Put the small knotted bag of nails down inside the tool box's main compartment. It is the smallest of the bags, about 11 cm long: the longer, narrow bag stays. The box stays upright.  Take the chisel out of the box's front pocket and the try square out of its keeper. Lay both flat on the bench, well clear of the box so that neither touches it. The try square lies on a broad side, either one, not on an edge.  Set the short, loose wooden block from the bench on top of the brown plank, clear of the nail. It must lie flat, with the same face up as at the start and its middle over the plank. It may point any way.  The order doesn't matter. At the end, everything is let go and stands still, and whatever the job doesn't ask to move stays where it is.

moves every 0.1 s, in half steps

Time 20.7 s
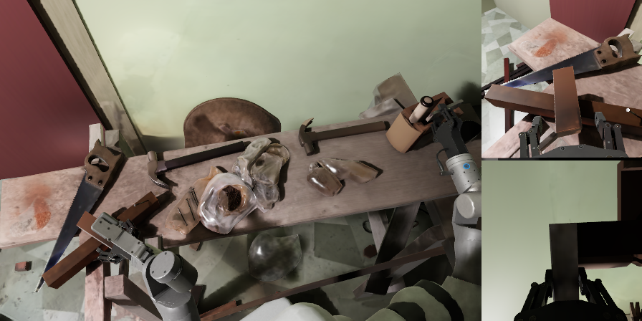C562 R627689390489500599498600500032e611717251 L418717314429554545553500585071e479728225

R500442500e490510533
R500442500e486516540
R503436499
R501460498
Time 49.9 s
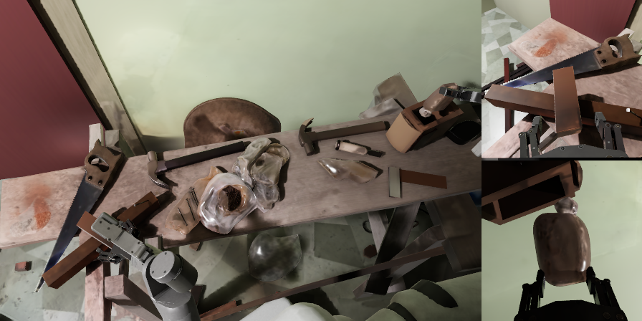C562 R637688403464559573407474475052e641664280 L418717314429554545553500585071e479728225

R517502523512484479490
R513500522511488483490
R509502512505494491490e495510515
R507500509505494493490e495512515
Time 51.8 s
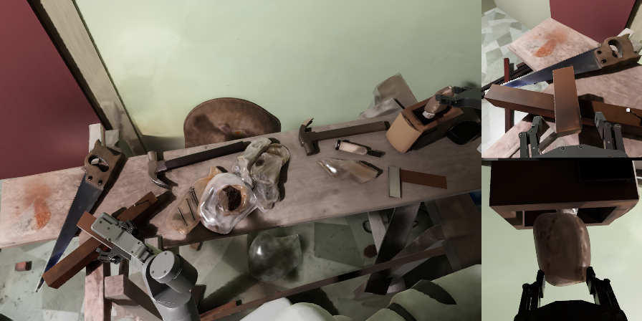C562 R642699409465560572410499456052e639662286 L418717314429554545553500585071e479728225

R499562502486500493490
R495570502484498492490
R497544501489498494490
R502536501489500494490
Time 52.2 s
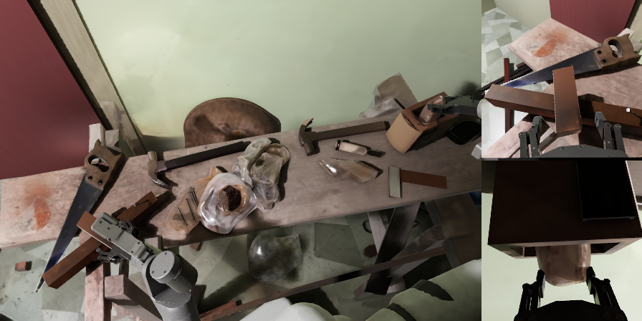C562 R641711409468569565410500456052e637661291 L418717314429554545553500585071e479728225

R501536503489500496490e489502524
R499536504489500496490e489502524
R495522507492502497490
R496518505492500497490
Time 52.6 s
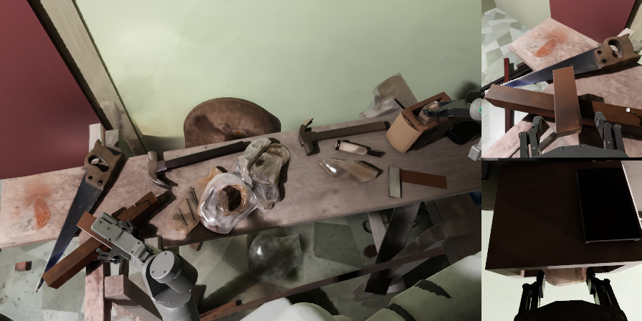C562 R641718410470574560410499456052e636660295 L418717314429554545553500585071e479728225

R499516502494500498490
R499514502495500496490
R499514502
R499514502494500498490
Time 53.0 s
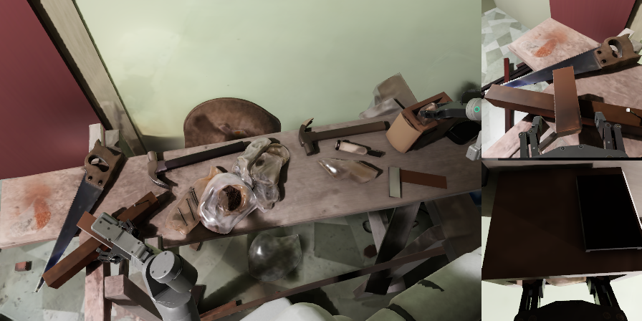C562 R641721410471576558410499456052e634659297 L418717314429554545553500585071e479728225

R502516501494500498490
R499510502
R500504500
hold
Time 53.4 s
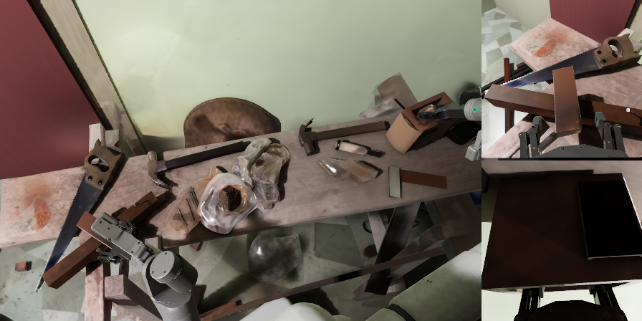C562 R641722410471578556410499456052e633658299 L418717314429554545553500585071e479728225

hold
hold
R502500501500500500514
R500500500500500500513
R500500500500500500511
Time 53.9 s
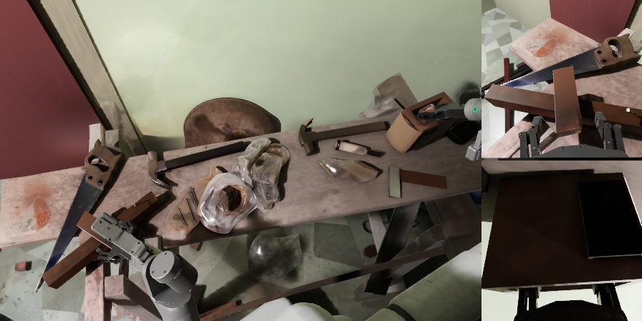C562 R641722410472578556410499456063e633658299 L418717314429554545553500585071e479728225

hold
hold
hold
hold
R506462489
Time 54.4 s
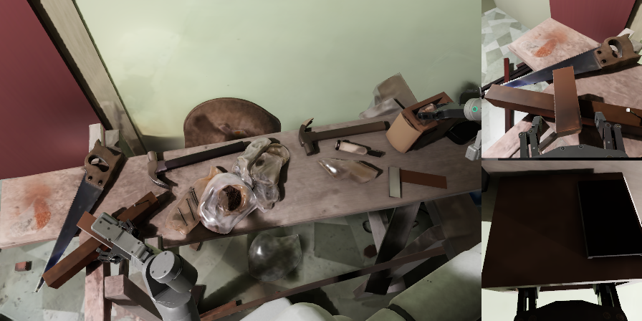C562 R641722410472579555410499456064e634659298 L418717314429554545553500585071e479728225

R511424481
R505396485512500507500
R503396486517500511500
R507400481519500511500
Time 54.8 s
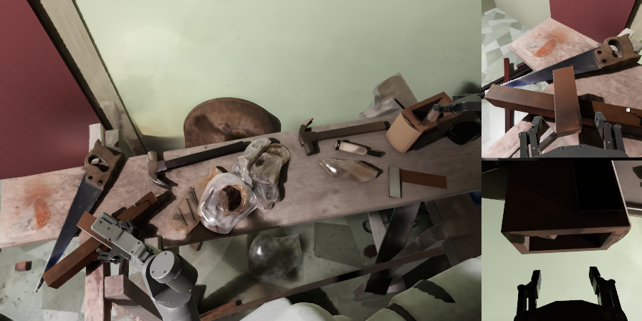C562 R644704405470574560410499456064e637662292 L418717314429554545553500585071e479728225

R506400483521500512500
R503438491514500507500e511496474
R501478498e506488489
R501504496
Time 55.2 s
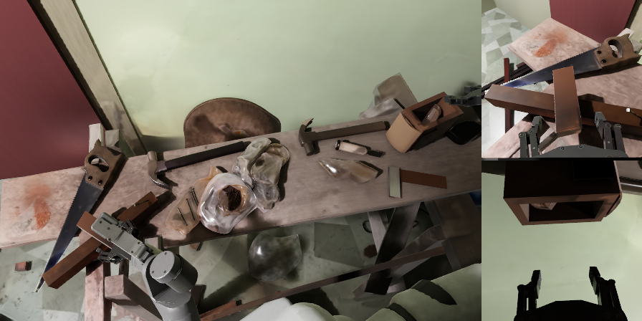C562 R644694404467568566410499456064e639662287 L418717314429554545553500585071e479728225

hold
hold
hold
hold
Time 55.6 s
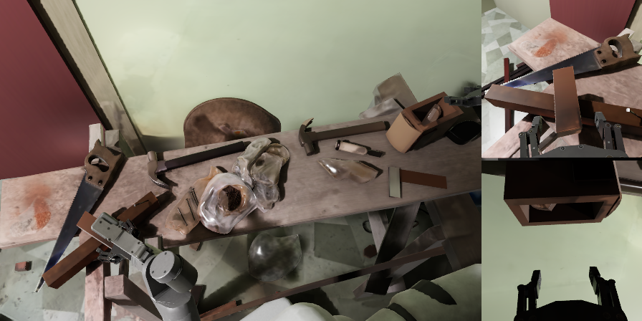C562 R644694403467568565410499456064e639662287 L418717314429554545553500585071e479728225

hold
hold
hold
hold
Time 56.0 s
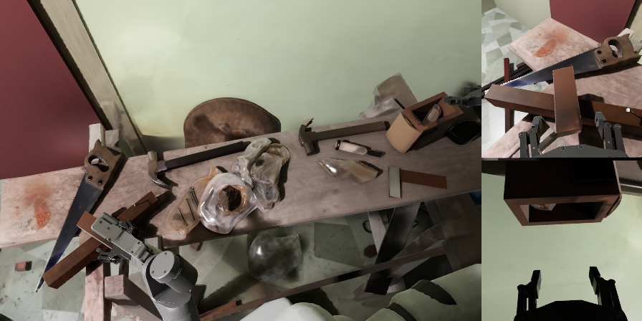C562 R644694403467568566410499456064e639662287 L418717314429554545553500585071e479728225

hold
hold
hold
hold
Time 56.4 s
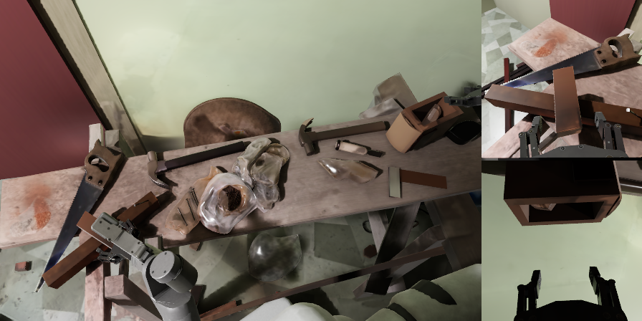C562 R644694403467568566410499456064e639662287 L418717314429554545553500585071e479728225

done
